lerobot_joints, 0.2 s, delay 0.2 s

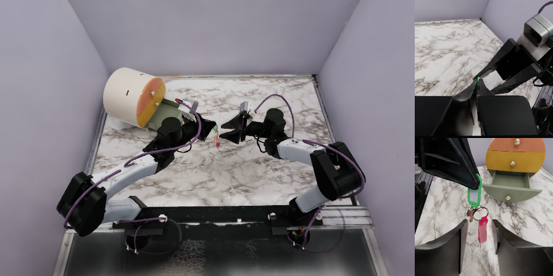R joints 23 89 38 50 -56 0, 295 -26 200, 18 98 -2, 98 -18 -3, 41. L joints -41 71 39 27 6 -23, 295 22 253, 70 -71 -7, -63 -66 40, 2. Camera -173 44 954, 50 -1 -87, -2 -100 0
{"right_j1.pos": 23.3, "right_j2.pos": 89.0, "right_j3.pos": 37.8, "right_j4.pos": 49.6, "right_j5.pos": -56.4, "right_j6.pos": 0.0, "right_grip.pos": 47, "left_j1.pos": -40.7, "left_j2.pos": 70.7, "left_j3.pos": 39.1, "left_j4.pos": 27.4, "left_j5.pos": 5.5, "left_j6.pos": -23.3, "left_grip.pos": 3}

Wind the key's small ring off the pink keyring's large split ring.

{"right_j1.pos": 22.8, "right_j2.pos": 90.7, "right_j3.pos": 36.0, "right_j4.pos": 54.3, "right_j5.pos": -52.0, "right_j6.pos": 21.2, "right_grip.pos": 48, "left_j1.pos": -51.8, "left_j2.pos": 71.8, "left_j3.pos": 38.2, "left_j4.pos": 30.6, "left_j5.pos": -18.5, "left_j6.pos": -6.7, "left_grip.pos": 0}
